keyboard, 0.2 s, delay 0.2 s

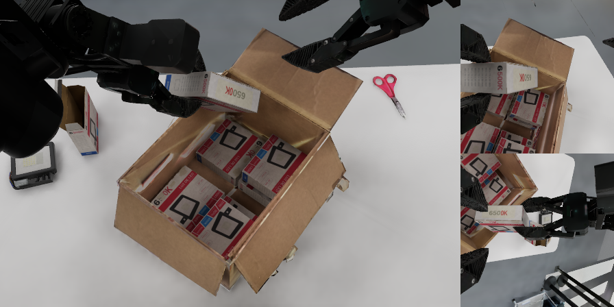R 70 417 394, -70 69 18, -3 -29 96, 50. L -48 527 397, 52 80 30, -17 44 -88, 37. Camera 838, 0 88 48, 100 0 0

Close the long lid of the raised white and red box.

R> x1 L> d1 f2 s4 i5 e1 j7 x17
